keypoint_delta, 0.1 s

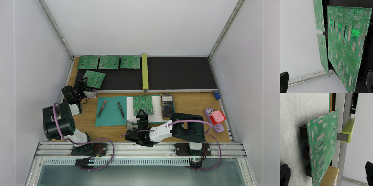R 11 888 355, -6 34 94, -4 -94 34, 88. L -349 830 556, 20 30 93, -8 95 -29, 88. Camera 950, 0 86 51, 100 0 0

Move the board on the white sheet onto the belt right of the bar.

R501498500501503499501494501 L501509502503511490502505501
